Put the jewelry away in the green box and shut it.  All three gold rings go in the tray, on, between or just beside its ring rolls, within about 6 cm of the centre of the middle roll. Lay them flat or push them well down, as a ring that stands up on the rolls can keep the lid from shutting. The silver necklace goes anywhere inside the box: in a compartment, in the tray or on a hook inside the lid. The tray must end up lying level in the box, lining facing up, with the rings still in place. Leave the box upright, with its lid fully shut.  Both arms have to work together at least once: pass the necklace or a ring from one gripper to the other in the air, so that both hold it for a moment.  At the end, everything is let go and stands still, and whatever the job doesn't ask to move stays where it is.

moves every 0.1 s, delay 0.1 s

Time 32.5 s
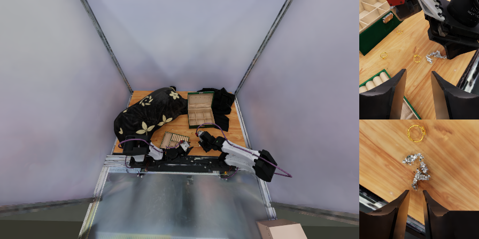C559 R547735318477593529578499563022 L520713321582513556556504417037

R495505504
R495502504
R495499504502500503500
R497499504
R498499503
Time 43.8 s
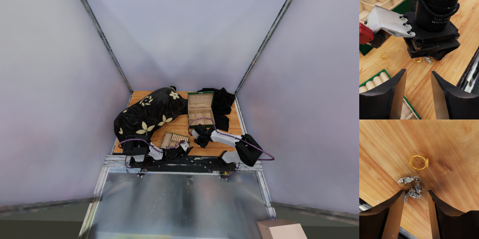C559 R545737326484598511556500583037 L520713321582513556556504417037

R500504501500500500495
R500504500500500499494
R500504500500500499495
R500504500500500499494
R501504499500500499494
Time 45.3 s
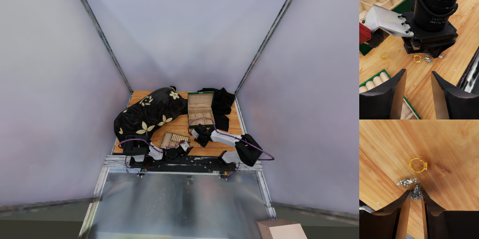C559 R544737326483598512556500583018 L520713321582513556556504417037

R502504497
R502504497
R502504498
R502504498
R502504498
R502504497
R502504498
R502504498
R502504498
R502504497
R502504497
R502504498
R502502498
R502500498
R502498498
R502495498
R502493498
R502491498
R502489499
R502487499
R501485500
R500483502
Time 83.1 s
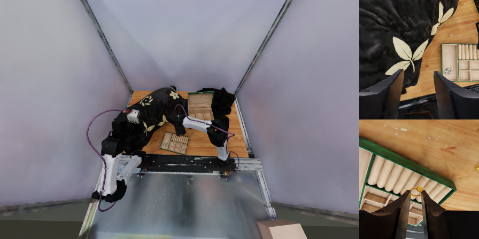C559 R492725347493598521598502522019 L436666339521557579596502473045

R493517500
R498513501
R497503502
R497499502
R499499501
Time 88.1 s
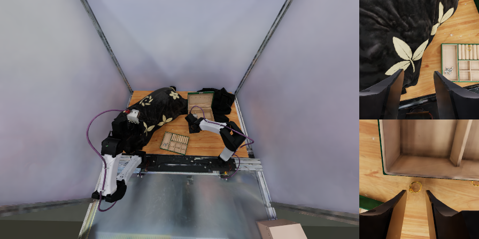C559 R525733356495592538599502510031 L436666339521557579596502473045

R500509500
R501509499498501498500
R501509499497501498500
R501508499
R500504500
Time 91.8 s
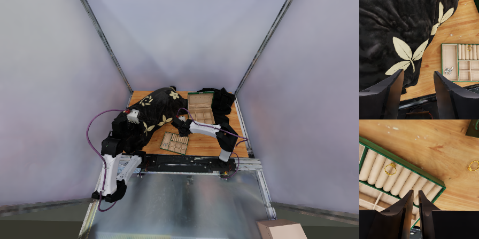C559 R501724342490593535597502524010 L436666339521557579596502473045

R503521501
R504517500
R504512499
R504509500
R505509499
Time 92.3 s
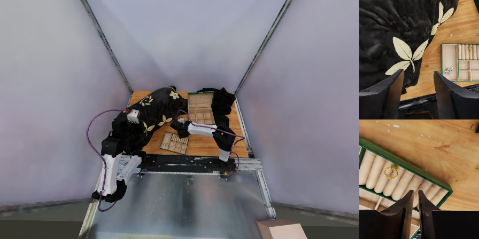C559 R501728343490593536597502522010 L436666339521557579596502473045

R506509499
R506509498
R505508499
R503505500
R501502501
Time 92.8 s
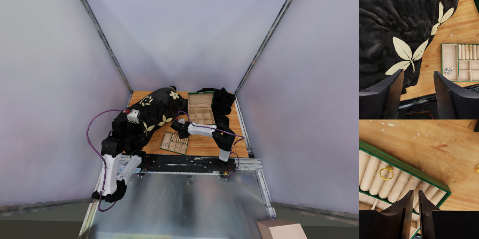C559 R502730343492593536598500522010 L436666339521557579596502473045

hold
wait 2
R509493504
R518486509
R534482517
R548477524
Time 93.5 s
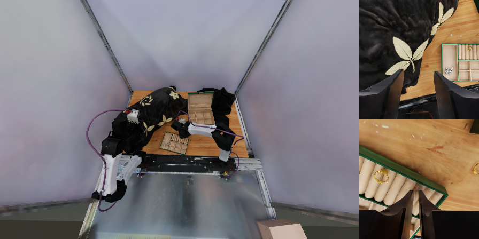C559 R505730344494593536598499520010 L436666339521557579596502473045

R552479524499497502500
R549484521499495503500
R537495513498493503522
R526503509498492503522
R509500505499491504516
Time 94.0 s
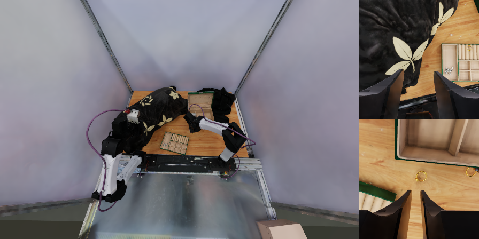C559 R526727354497593536599497515023 L436666339521557579596502473045

R498496503500492505500
R492491502501493505500
R491491500501495505500
R493491499501496505500
R493492499501496505500
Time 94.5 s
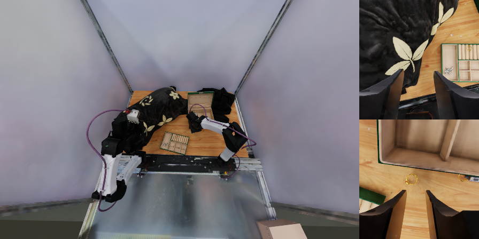C559 R529729355495594535598498520031 L436666339521557579596502473045

R494492499501497504500
R496494500500498503500
R498498499
R499500500
hold
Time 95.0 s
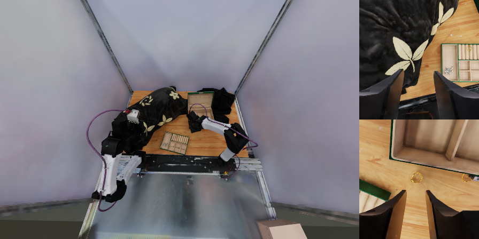C559 R527727354490593535597502523031 L436666339521557579596502473045

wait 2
R501507502
R501512503
R501517504
R501520502
R502522501499500498500
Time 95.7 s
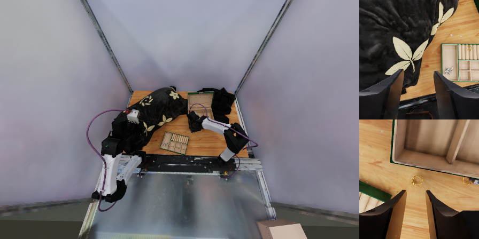C559 R527728356490593536597502522031 L436666339521557579596502473045

R501521500
R501518500
R501518500
R502518500
R502516499
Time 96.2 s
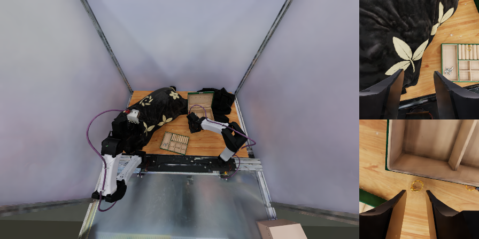C559 R526732356489593536597502522031 L436666339521557579596502473045

R503514499
R503511499
R503510499
R503510498
R504510498498501497500
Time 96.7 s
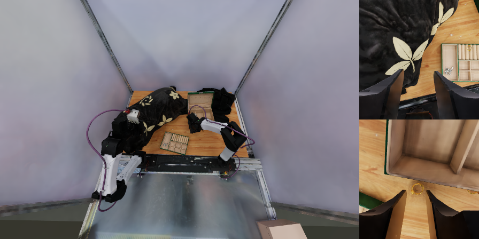C559 R526733356489592537597502523031 L436666339521557579596502473045

R504509498
R503506498
R502502499
hold
hold
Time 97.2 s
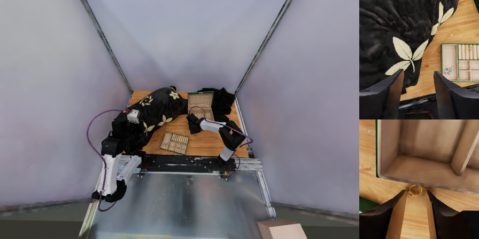C559 R527736355491593534597501523031 L436666339521557579596502473045

hold
R500502502
R500505502
R499506502
R500507501
R500505501501500500494
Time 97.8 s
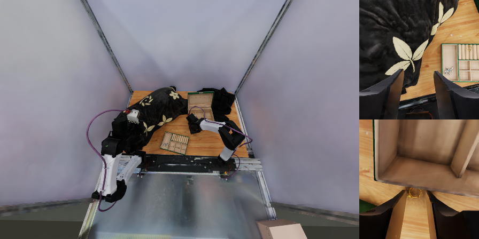C559 R527736356492593535597500522031 L436666339521557579596502473045

R500505501501500500494
R500505500500500500479
R500506498499500500483
R500504497499500500489
R501504497499500500490
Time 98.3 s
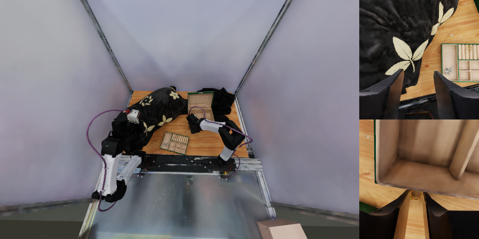C559 R527736357492593537598500522021 L436666339521557579596502473045

R500498497499499500490
R500492497498500500490
R500486497
R500481497
R500481498
R497481500
R496482503502499503490
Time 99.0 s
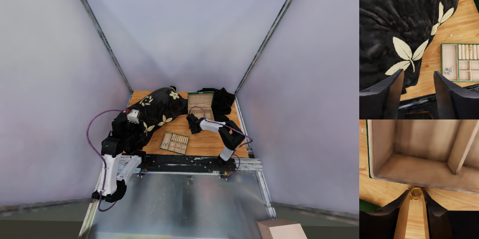C559 R528736355494594534598498522021 L436666339521557579596502473045

R495482504502500503490
R494482505503500504490
R494483505502500503490
R494485505502500503490
R495490503
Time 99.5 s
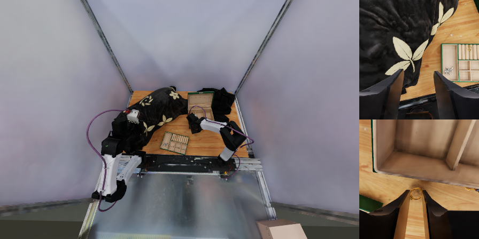C559 R527732356493593535598499522021 L436666339521557579596502473045

R498497500
R500502497
R500502498
R499502499
R499502499
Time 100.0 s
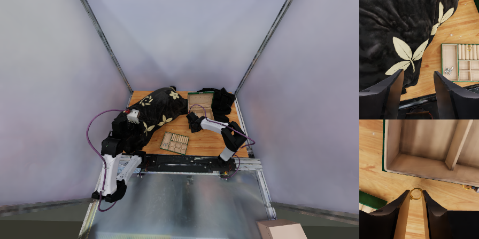C559 R527731356492593536598500522021 L436666339521557579596502473045

R499502499
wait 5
R496488495
R491475491
R472472481
R453472473
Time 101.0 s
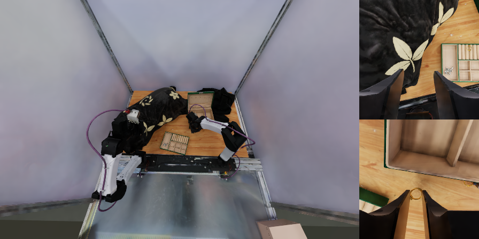C559 R526729355492594534598501521020 L436666339521557579596502473045

R443480467
R444490465501502497490
R464511476500505495490
R482527485500506494490
R499529496500506494490
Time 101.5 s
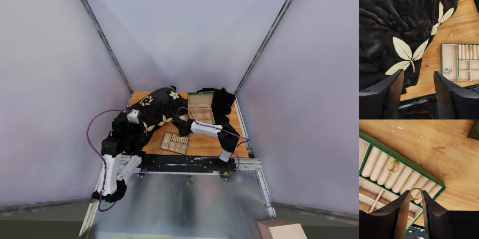C559 R501724342487593534596504527020 L436666339521557579596502473045

R505525503502506496490
R506518504503504497490
R506514503503502497490
R506510504503502496490
R506509504503501496490
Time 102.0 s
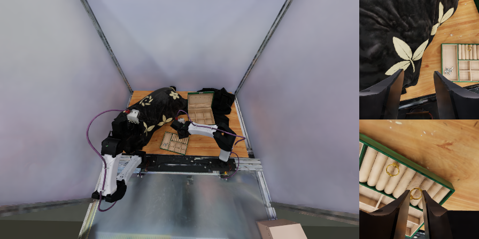C559 R500727342488593534597504523020 L436666339521557579596502473045

R507510503502501496490
R507510503502501496490
R507509502501501496490
R506507501501500497490
R503503501
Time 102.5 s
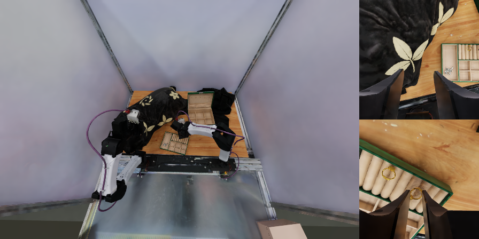C559 R502730343491593535598501522020 L436666339521557579596502473045

hold
hold
hold
hold
hold
R500499499500500500514
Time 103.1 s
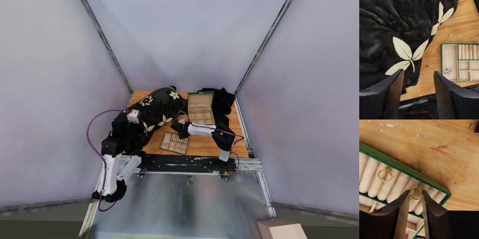C559 R502730343492593536598500522020 L436666339521557579596502473045

R500499499500500500512
R500499499500500500510
hold
hold
hold
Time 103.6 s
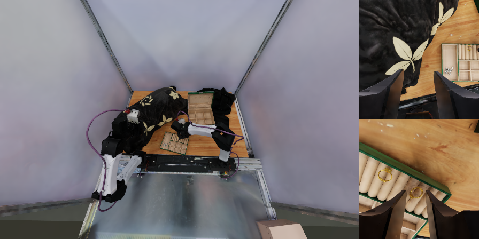C559 R502730343492593536598500522032 L436666339521557579596502473045

R502486501
R504473501
R523472508504502501500
R538471515510503503500
R554479522514504505500
R563491525515505504500
R559498528516504504500
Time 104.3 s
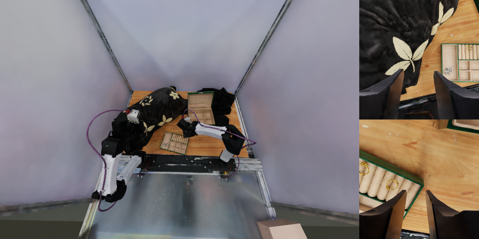C559 R516725345493591542598500517032 L436666339521557579596502473045

R554500530517502504500
R551498531518501504500
R550495532519501505500
R543494531518500505500
R535494528516499505500
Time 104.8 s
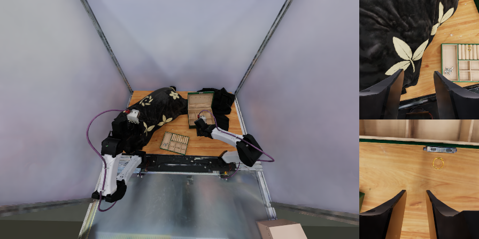C559 R543728352497583556600499507032 L436666339521557579596502473045

R514493520511495504500
R499493514507494504500
R489493509505493504500
R488494506504494504500
R490495505503495504500
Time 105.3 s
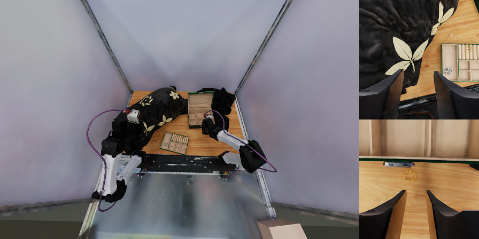C559 R552727357498577564600499505032 L436666339521557579596502473045

R491496504502496504500
R492496503502497503500
R494497502501498502500
R497498501
hold
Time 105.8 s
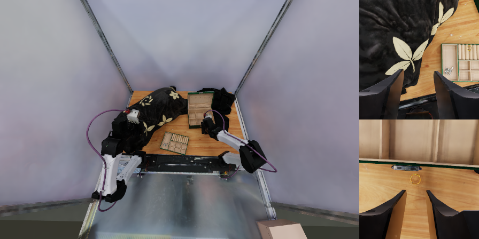C559 R549727358493575565600502509032 L436666339521557579596502473045

hold
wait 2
R500506503
R499512506
R499516507
R501520506
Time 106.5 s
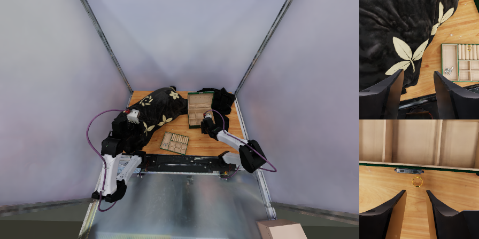C559 R548728360492574566600502509032 L436666339521557579596502473045

R501518504
R500514505
R501513505
R502511504
R503512502
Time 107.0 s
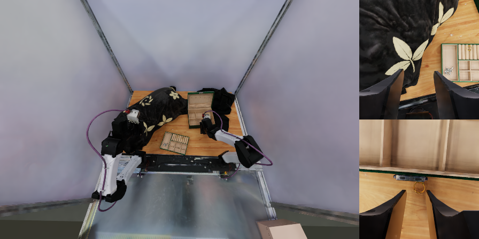C559 R547732361491575566599502510032 L436666339521557579596502473045

R504513501
R504513500
R504511499
R504508500
R504506500
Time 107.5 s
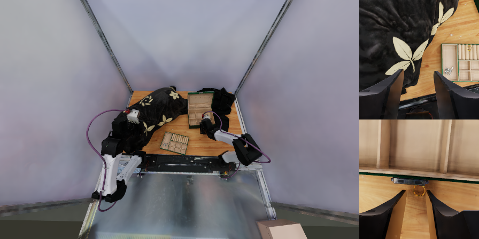C559 R547734361491574566599502511032 L436666339521557579596502473045

R504506499
R504507498
R504507498
R503505498
R502502499
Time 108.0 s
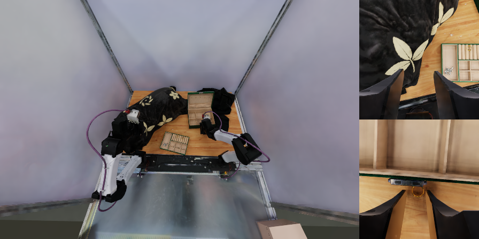C559 R548735361492575565600502510032 L436666339521557579596502473045

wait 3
R500502500
R500505500
R500506500500500500495
R500506500500500500495
R500506500500500500479
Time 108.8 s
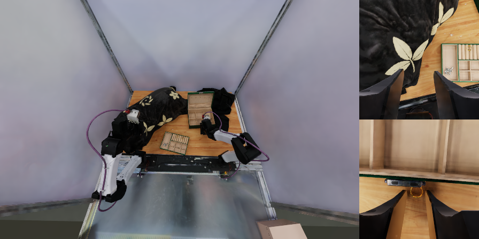C559 R548736361492575566600502510029 L436666339521557579596502473045

R501506498499500499482
R501506497498500499488
R502506495497500499493
R502493492497500499493
R503480490497500499492
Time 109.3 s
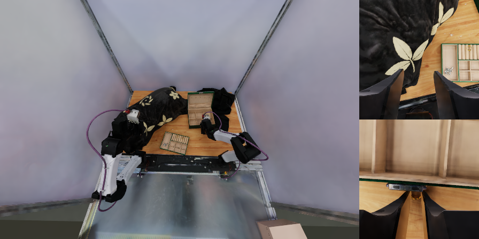C559 R548736363492573567599502510018 L436666339521557579596502473045

R492467482497499499490
R479455478
R458459478501498500490
R448472477500499499490
R447487476499501498490
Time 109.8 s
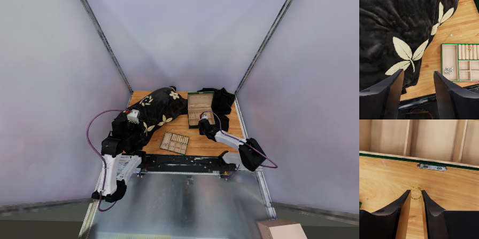C559 R539726356486574566598503517018 L436666339521557579596502473045

R448493479499504498490
R447490482501505499490
R444486485503506500490
R442483486504505501490
R442484485504505501490
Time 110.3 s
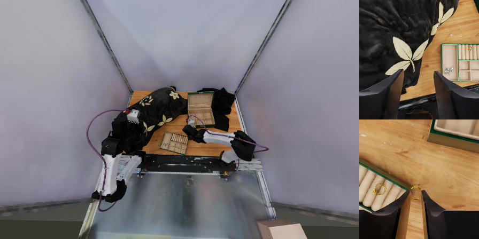C559 R512725345484577562597501525018 L436666339521557579596502473045

R445487485504504500490
R448489486504504500490
R465501491504505500490
R481511497504506500490
R496512502504506500490
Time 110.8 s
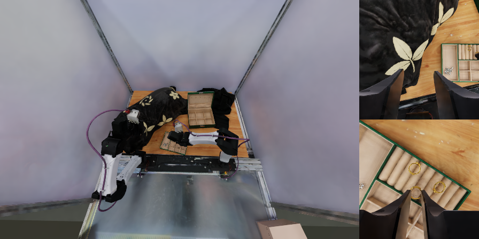C559 R493727338483577561596500527018 L436666339521557579596502473045

R498508505504505501490
R499501506505505501490
R500498505504504501490
R501497505504504500490
R502497504504503500490
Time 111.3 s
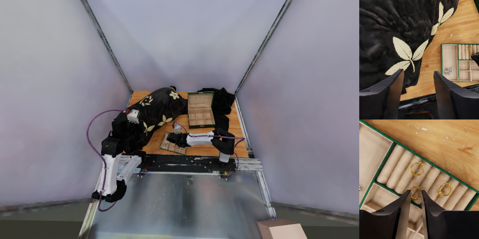C559 R492730339483577562597501525018 L436666339521557579596502473045

R502497504504503500490
R502497504504503500490
R502497503503503500490
R502498502502502499490
hold
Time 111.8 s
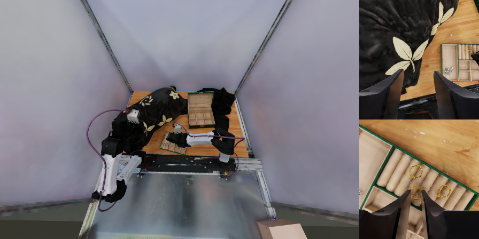C559 R492730340485575564597501522018 L436666339521557579596502473045

hold
hold
hold
hold
hold
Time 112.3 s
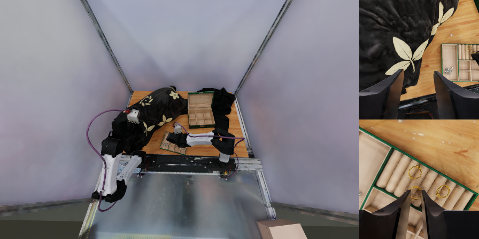C559 R493730340485574565598500522018 L436666339521557579596502473045

hold
hold
R498499500
R498498500
R498498500
